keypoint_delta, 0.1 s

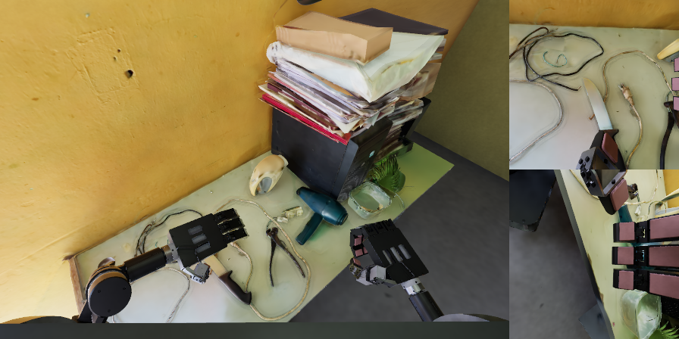R 319 770 318, -89 30 34, 42 28 86, 28, tips -21 93 159, -33 117 147, -38 140 125, -37 160 100. L -144 761 312, 60 75 -29, -13 -27 -95, 117, tips -33 -92 164, 52 -217 211, 47 -243 185, 47 -261 153. Base. Camera 902, 0 75 67, 100 0 0

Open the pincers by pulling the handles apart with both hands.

R500500500502501504498499496t501500500i500500500m500499499r500500500 L461483477500499497501501505t500500499i499500500m500500500r500500500 B500500500
